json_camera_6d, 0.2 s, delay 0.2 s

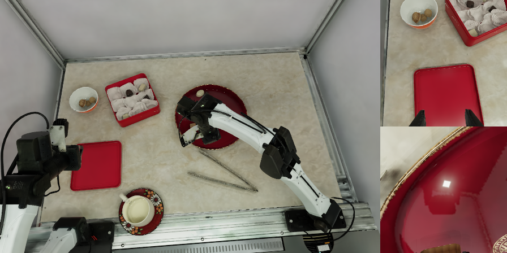R 77 35 941, 17 33 93, -34 -86 37, 30. L -363 70 755, 0 -26 97, 100 0 0, 36. Camera 927, 0 -40 -92
{"right": {"position": [0.077, 0.035, 0.941], "rotation": [-0.925, 0.377, 0.033, -0.339, -0.864, 0.371], "gripper": 0.030}, "left": {"position": [-0.363, 0.070, 0.755], "rotation": [-0.002, -0.967, -0.256, 1.000, -0.003, 0.004], "gripper": 0.036}}

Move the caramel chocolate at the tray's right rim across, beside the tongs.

{"right": {"position": [0.076, 0.040, 0.954], "rotation": [-0.929, 0.370, 0.032, -0.333, -0.868, 0.368], "gripper": 0.027}, "left": {"position": [-0.363, 0.070, 0.755], "rotation": [-0.002, -0.967, -0.256, 1.000, -0.003, 0.004], "gripper": 0.036}}
